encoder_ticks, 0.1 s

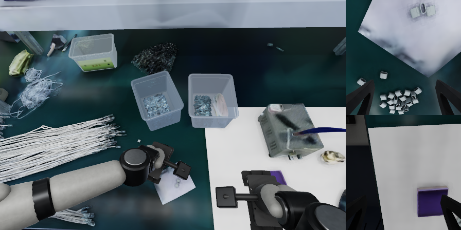R joints -53 73 -75 -142 -6 58 -58, 289 -179 149, -5 1 -100, 100 -1 -5, 89. L joints -54 36 -80 -100 -15 35 -60, 403 83 48, -1 -1 -100, -93 38 1, 75. Camera 259 10 669, 49 4 -87, 3 -100 -3
1440,2878,1193,436,1985,2710,1383,89,1432,2462,1139,914,1873,2448,1369,75

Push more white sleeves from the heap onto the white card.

1440,2878,1193,436,1985,2710,1383,89,1419,2489,1160,971,1847,2312,1349,75
